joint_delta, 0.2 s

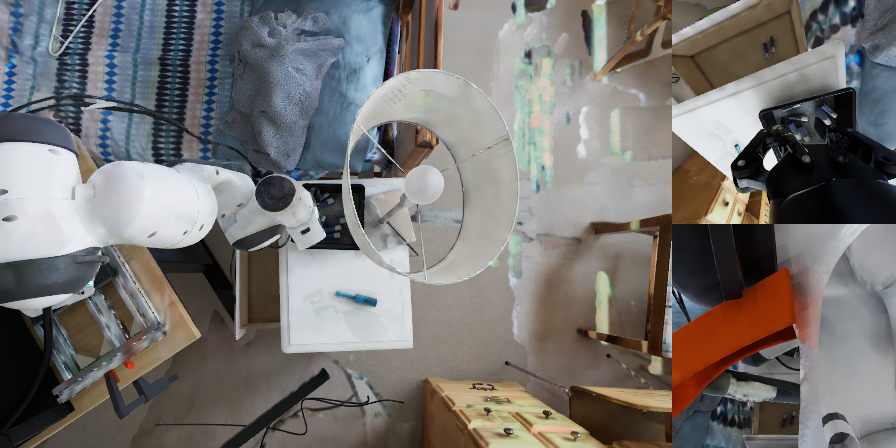R joints -21 40 -3 -125 -19 173 47, 522 -210 145, 10 -11 -99, 77 64 1, 55. Camera 501 -345 1230, 6 9 -99, 84 -54 0

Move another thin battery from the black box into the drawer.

R508556490541509533519499
